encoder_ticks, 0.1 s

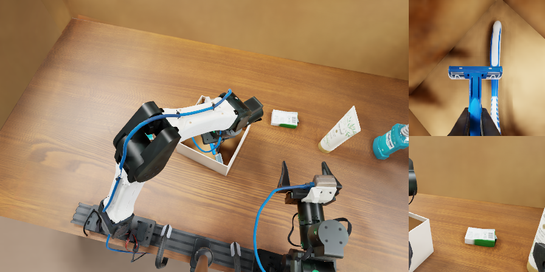R joints 6 2 1 0 -6 -3, 242 -207 195, 98 20 -2, 20 -98 5, 97. L joints -40 121 89 -64 -26 -70, 335 65 56, 21 38 -90, 52 -82 -22, 10. Camera -19 -14 832, 40 11 -91, 25 -97 0
2119,2070,2058,2052,1980,2018,97,1592,3422,3063,1326,1755,1256,10

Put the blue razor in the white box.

2119,2070,2058,2052,1980,2018,97,1596,3435,3035,1347,1757,1259,4
